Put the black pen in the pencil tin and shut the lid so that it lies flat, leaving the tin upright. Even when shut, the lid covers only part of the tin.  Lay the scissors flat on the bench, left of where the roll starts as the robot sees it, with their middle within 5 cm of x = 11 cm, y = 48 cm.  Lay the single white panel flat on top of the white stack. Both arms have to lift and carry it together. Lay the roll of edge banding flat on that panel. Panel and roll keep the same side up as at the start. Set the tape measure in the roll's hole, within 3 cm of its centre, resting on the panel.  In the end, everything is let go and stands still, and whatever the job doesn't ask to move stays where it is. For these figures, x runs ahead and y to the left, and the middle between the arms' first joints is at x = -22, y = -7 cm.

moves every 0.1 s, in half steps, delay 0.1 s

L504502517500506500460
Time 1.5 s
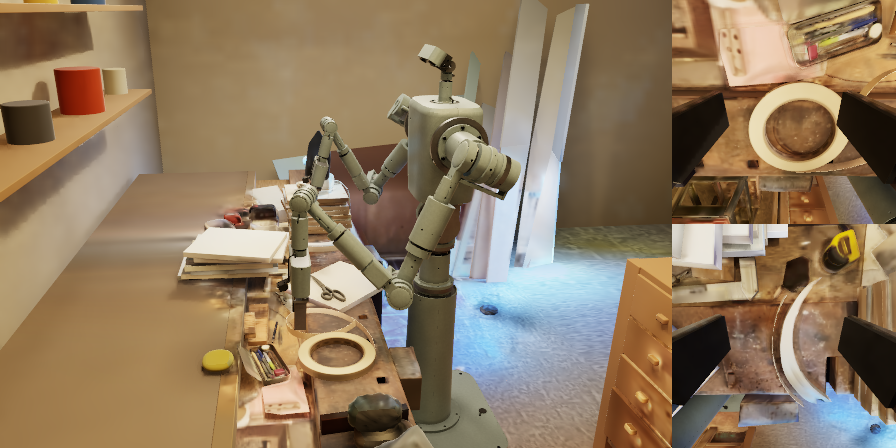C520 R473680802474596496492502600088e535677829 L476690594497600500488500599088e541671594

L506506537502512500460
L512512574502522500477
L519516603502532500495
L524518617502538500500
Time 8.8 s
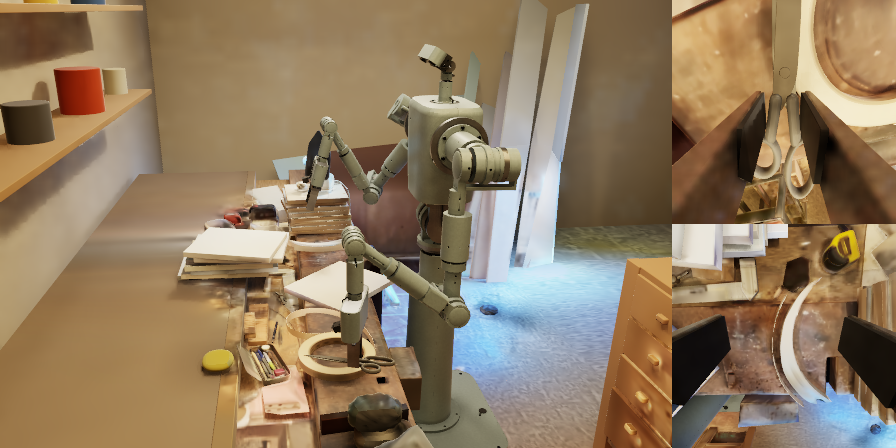C520 R473680802474596496492502600088e535677829 L514712575501600500518500598026e579685596

L536538431500486500490
L520550468500494498490
L509552493e522506522
L504540500e513506528
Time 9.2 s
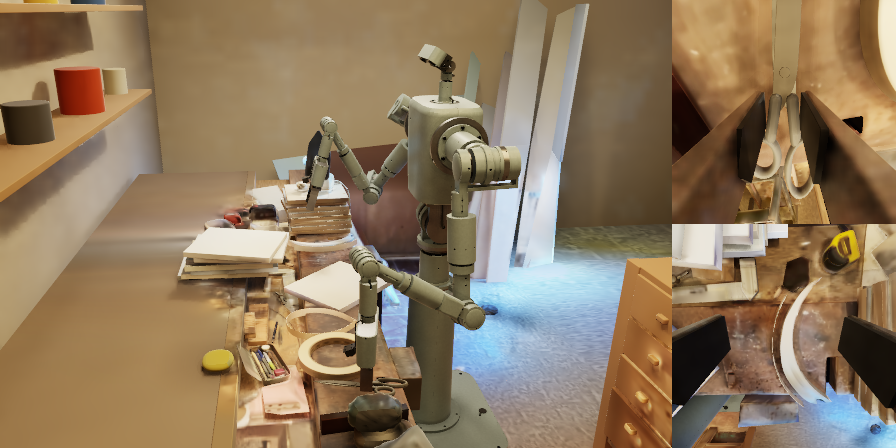C520 R473680802474596496492502600088e535677829 L520720563500600499510501599026e587685594

L504526500
L502512500
hold
hold
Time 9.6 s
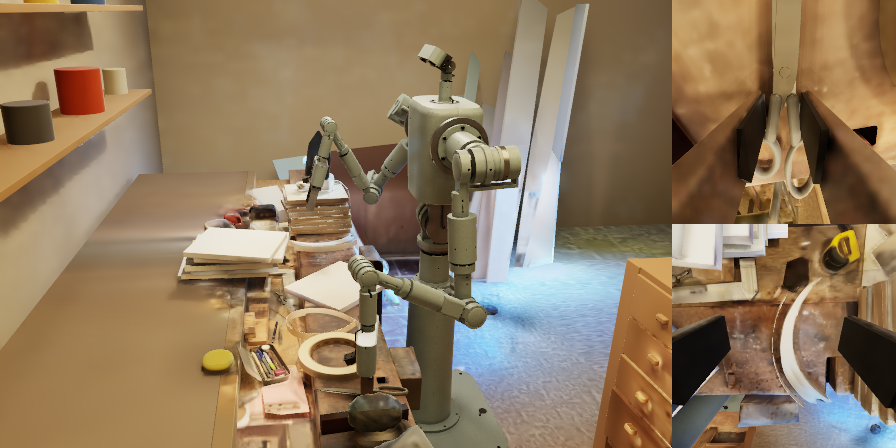C520 R473680802474596496492502600088e535677829 L520725563501600500510500599026e589686597

hold
L500500500500500500515
L500500500500500500515
L500500500500500500509
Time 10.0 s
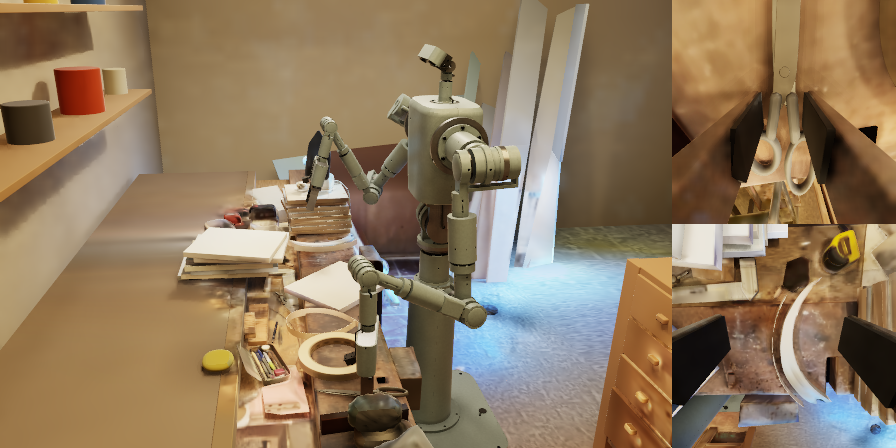C520 R473680802474596496492502600088e535677829 L520725563501600500510500599036e589686597

hold
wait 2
L500484500
L500468500
L487444509500502502500
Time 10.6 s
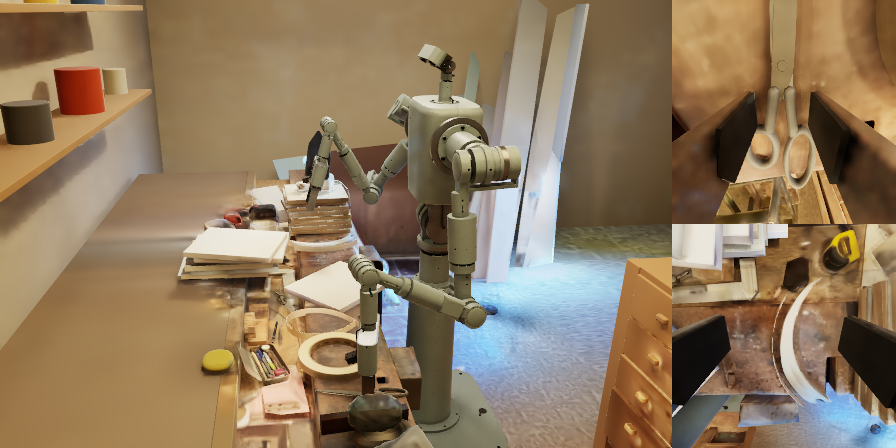C520 R473680802474596496492502600088e535677829 L521723563502600500510500599041e587686597

L478426518500506502500
L449448543500526502500
L424474566500544502500e437492505
L415488579500548500500e434492513
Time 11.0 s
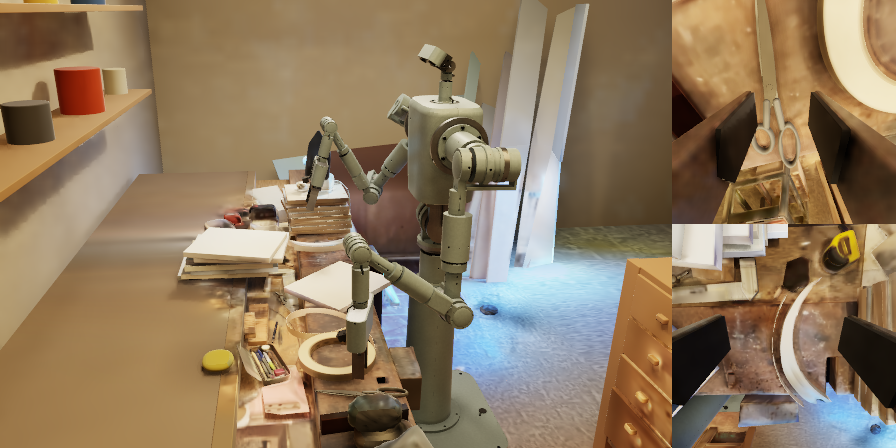C520 R473680802474596496492502600088e535677829 L513711570501600499524500597041e578685595

L406492586500548500500
L406494588500550500500
L408494589500550500500
L417498596500548500500
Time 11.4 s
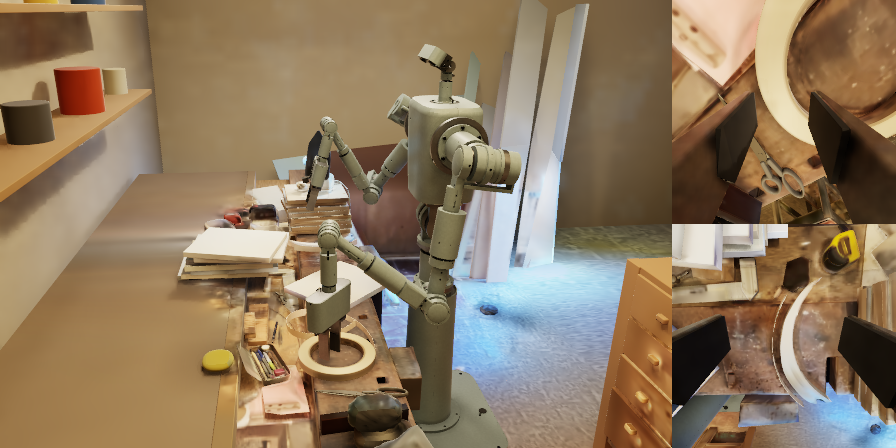C520 R473680802474596496492502600088e535677829 L494710588501600499557500582041e564682596

L425500601500544502500
L436504606500540500500
L444508611500536500500
L448510613500536500500
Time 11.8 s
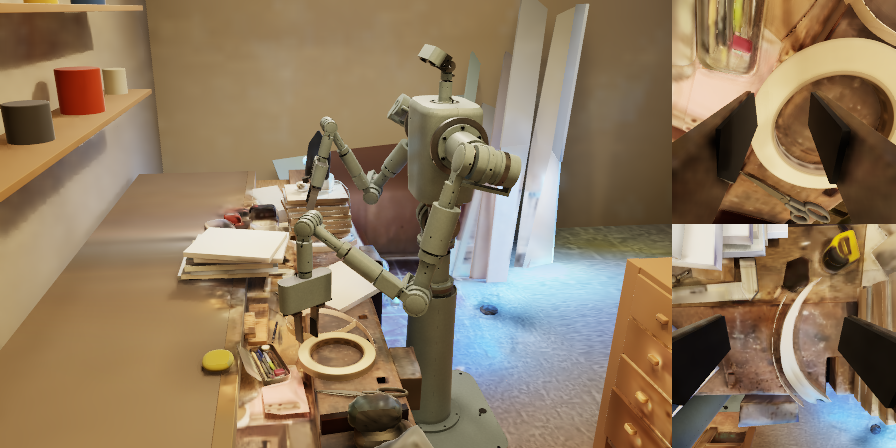C520 R473680802474596496492502600088e535677829 L479711609501600499580500559041e552678601

L447510615500538500500
L445510615500538500500
L448510613500536500500
L447510615500536500500
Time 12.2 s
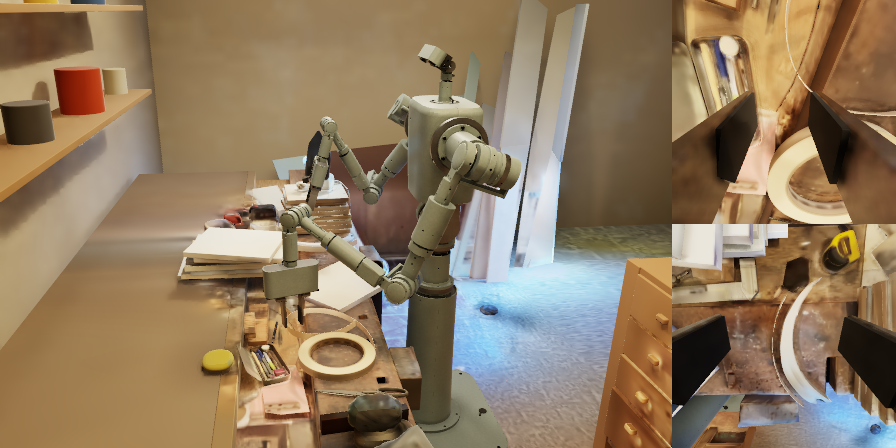C520 R473680802474596496492502600088e535677829 L468714634501600499594500535041e541674609

L450510611500536500500e437456525
L450508609500536500500e433448523
L451506597498534500500
L464502571498522502500
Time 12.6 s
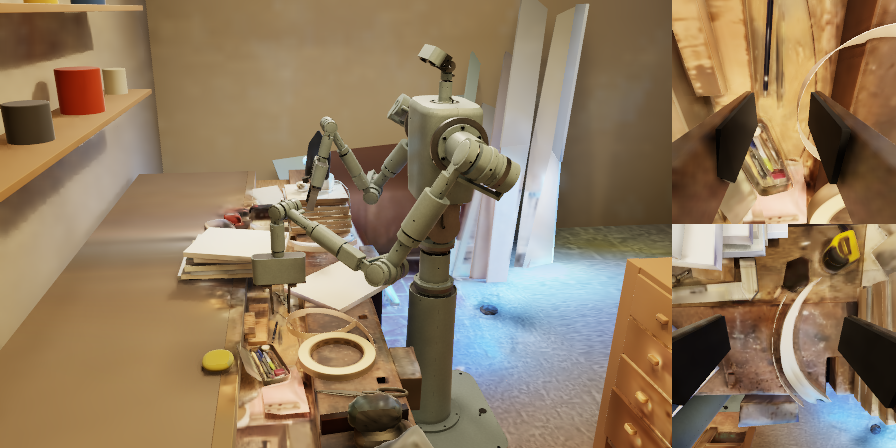C520 R473680802474596496492502600088e535677829 L457717657501600499600499508041e529665616

L477500546500512500500
L490500521500506500500e481480494
L497498506e488490485
hold
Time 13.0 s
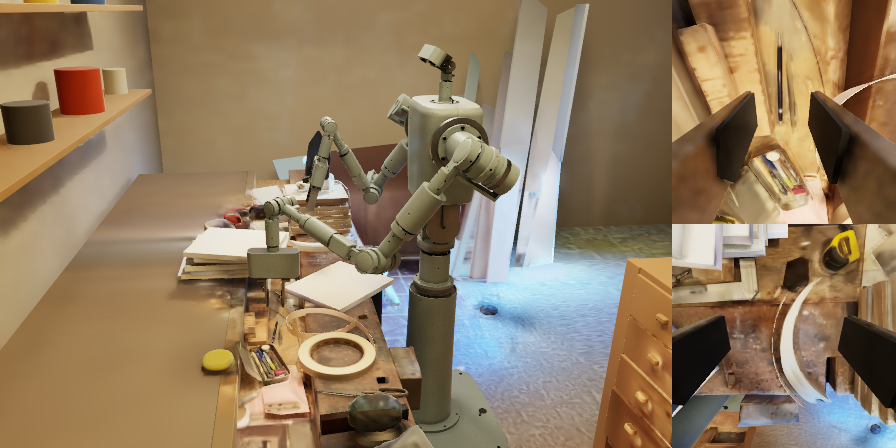C520 R473680802474596496492502600088e535677829 L453717666501600499600499499041e523660620

hold
hold
hold
hold
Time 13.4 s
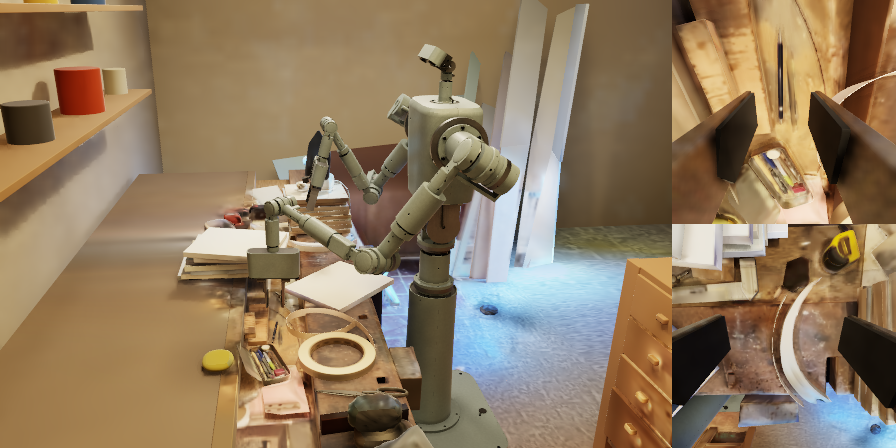C520 R473680802474596496492502600088e535677829 L453717666500600499600500499041e523659619

L496516500500500500483
L492530499500498500483
L494552499500498500495
L498570500e500502484
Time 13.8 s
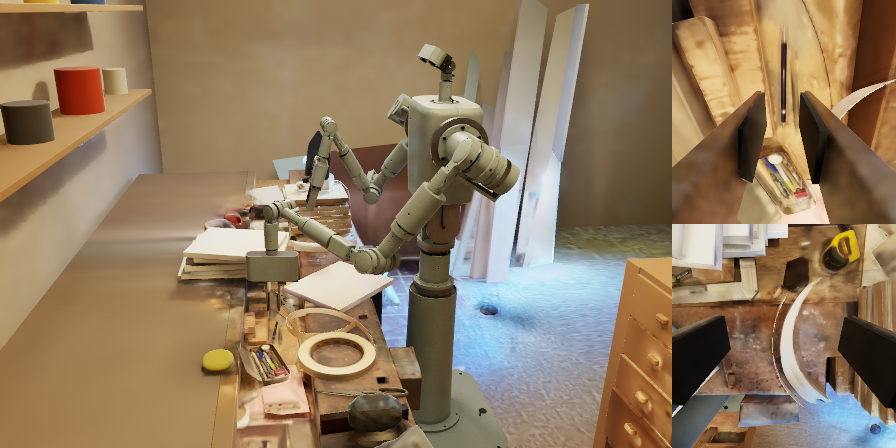C520 R473680802474596496492502600088e535677829 L451721666500600499600500500025e523659619

L502576498e498500480
L503574492
L502552496
L504534498
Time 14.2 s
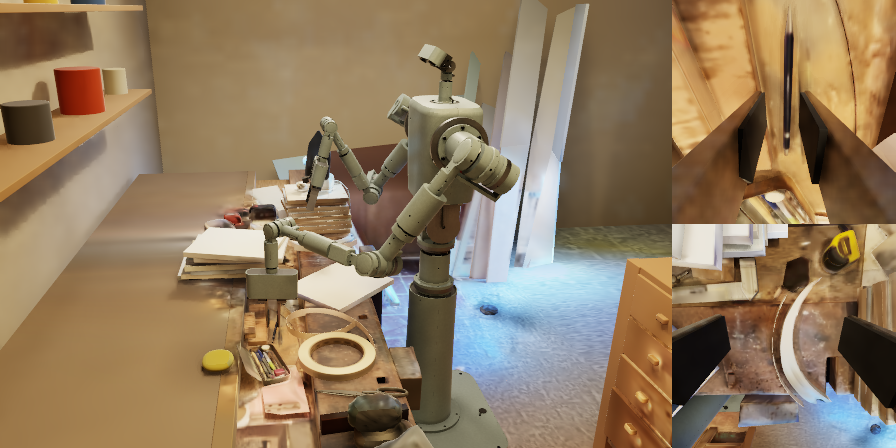C520 R473680802474596496492502600088e535677829 L451736666500600499600500500025e523660617

L502522500
L500518502e491492491
L508524505
L500500500500500500500
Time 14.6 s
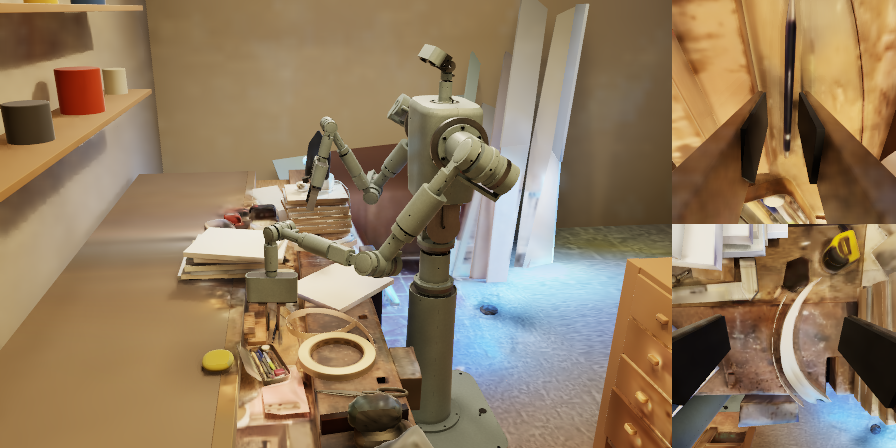C520 R473680802474596496492502600088e535677829 L450737664499600497600501501024e523660617

L500500500
L501500506
L502494502
hold
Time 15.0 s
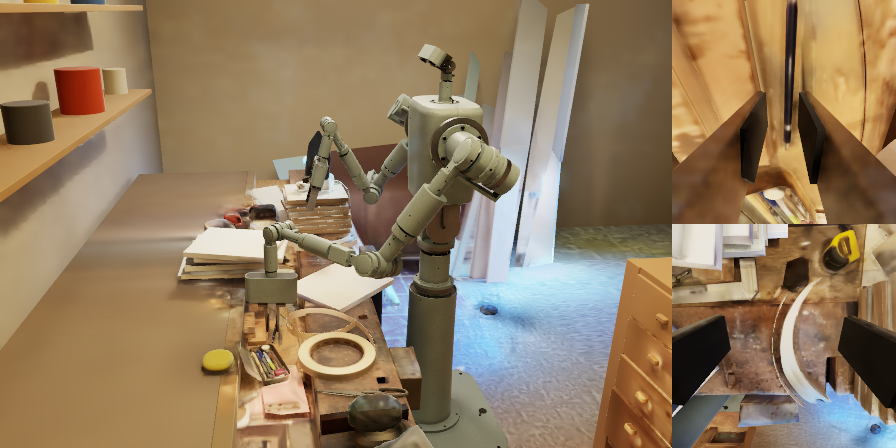C520 R473680802474596496492502600088e535677829 L450737663499600496600501501024e523660616

hold
hold
L501500506500500500496
L504500515
L506500519502500500500
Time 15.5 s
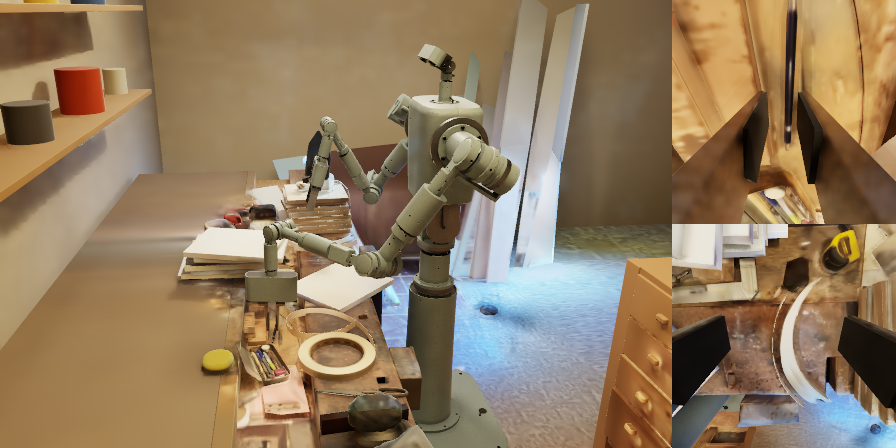C520 R473680802474596496492502600088e535677829 L451736664499600497600501501021e523660616

L506502519
L505502509e491492489
L505504511502502498500e489490487
L503506510
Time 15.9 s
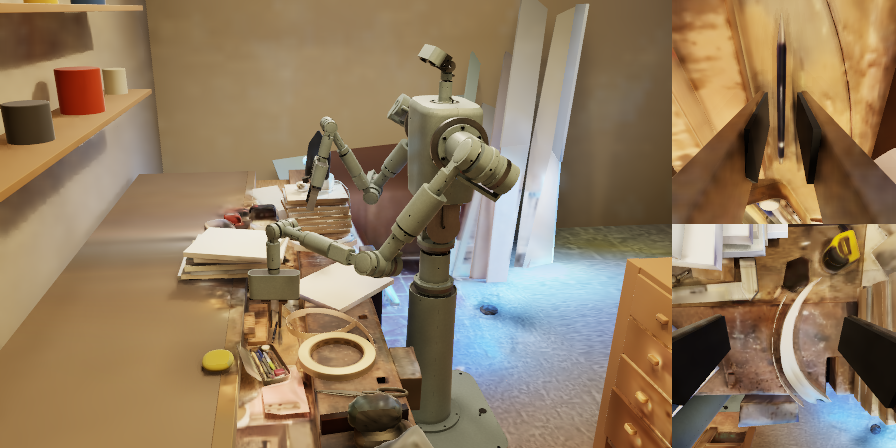C520 R473680802474596496492502600088e535677829 L452737668500600498600500501021e522659617

L501510508
L502516504
L500512500
L500512500
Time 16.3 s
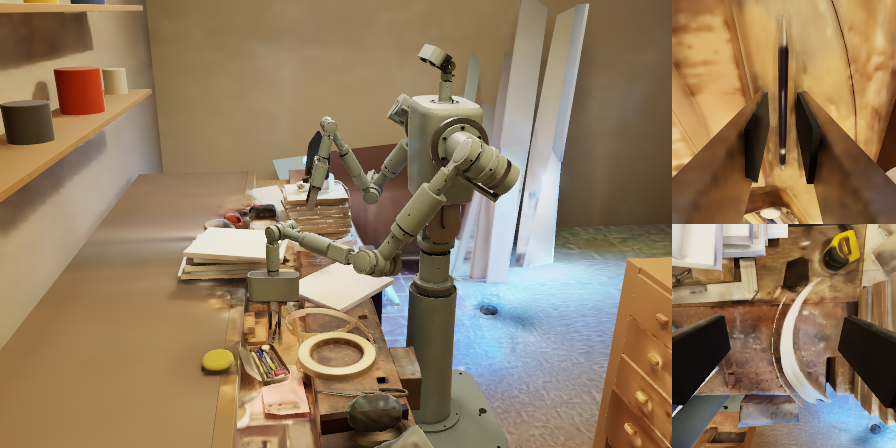C520 R473680802474596496492502600088e535677829 L452739668500600498600500500021e522659617

L500516500
L500510500
hold
hold
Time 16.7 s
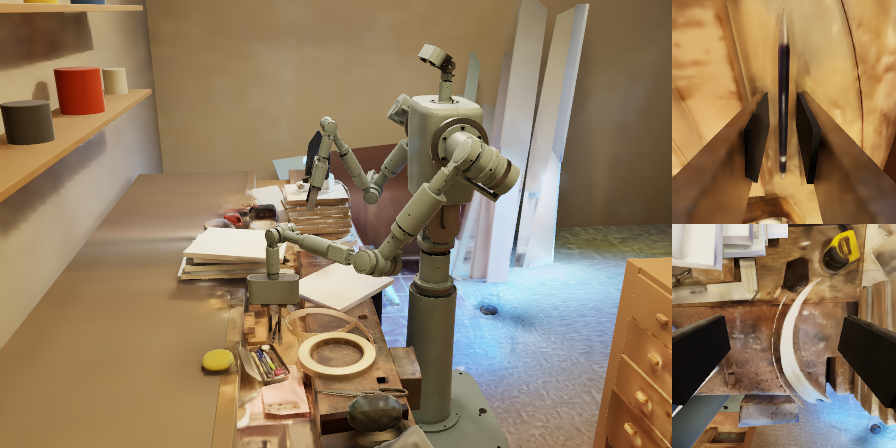C520 R473680802474596496492502600088e535677829 L452741668500600498600500500021e522659617

hold
L500500500500500500479
L502500500500500500479
hold
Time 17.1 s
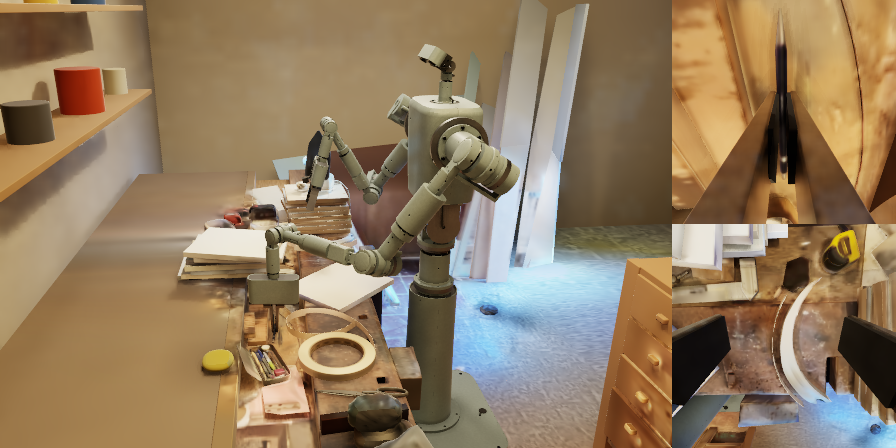C520 R473680802474596496492502600088e535677829 L452741668500600498600500500005e522659617

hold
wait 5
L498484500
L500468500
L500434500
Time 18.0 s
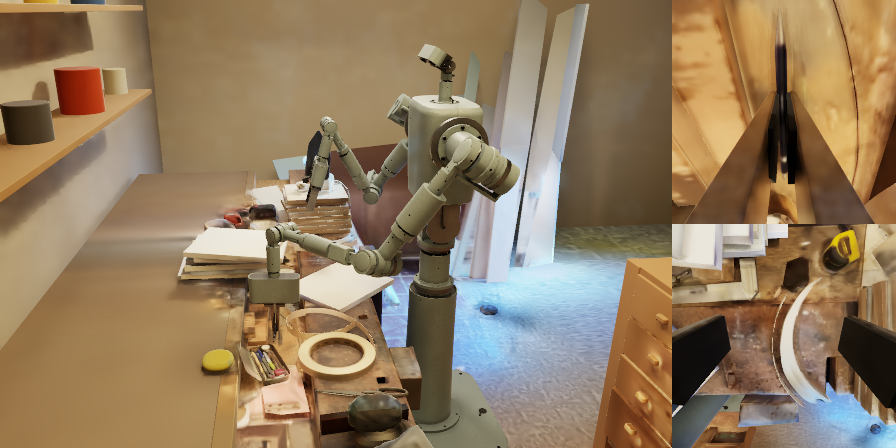C520 R473680802474596496492502600088e535677829 L452739669500600498600500500004e522659617

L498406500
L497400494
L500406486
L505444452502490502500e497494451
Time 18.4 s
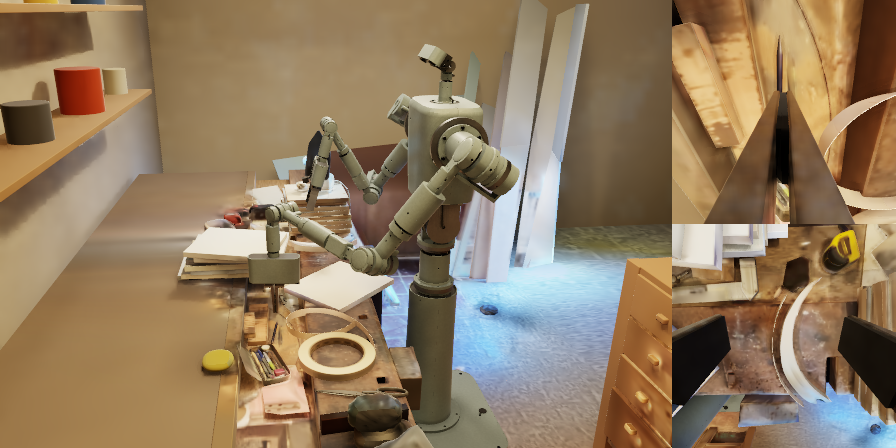C520 R473680802474596496492502600088e535677829 L453721667500600498600500500000e520657614

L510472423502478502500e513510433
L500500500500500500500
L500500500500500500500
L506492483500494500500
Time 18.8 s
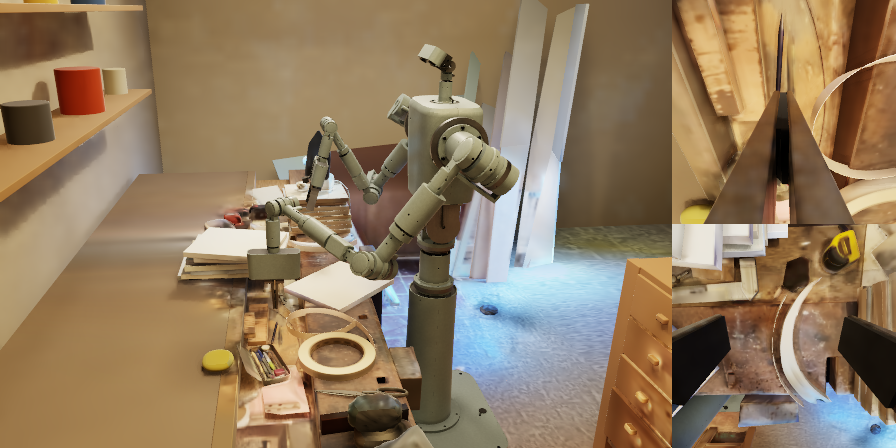C520 R473680802474596496492502600088e535677829 L454715661500600499600500506000e520656608

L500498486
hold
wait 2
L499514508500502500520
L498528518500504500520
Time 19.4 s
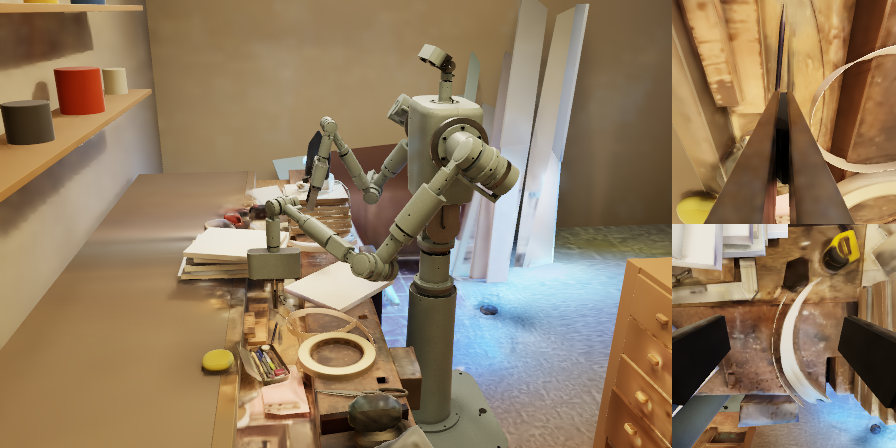C520 R473680802474596496492502600088e535677829 L454715659499600499600501508005e520657607

L497552532500510498509
L494570542500514498500
L495566532498510498500
L498558520
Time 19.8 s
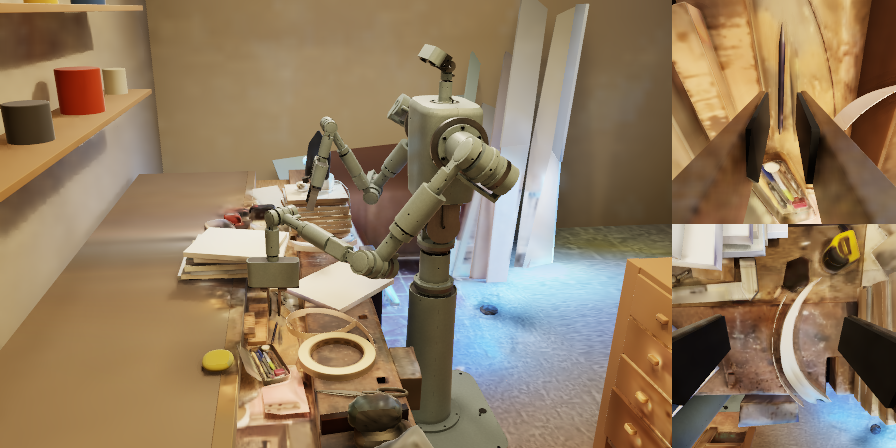C520 R473680802474596496492502600088e535677829 L452726666500600499600500501020e520657612

L499546510
L502538502
L502520500
L502506498
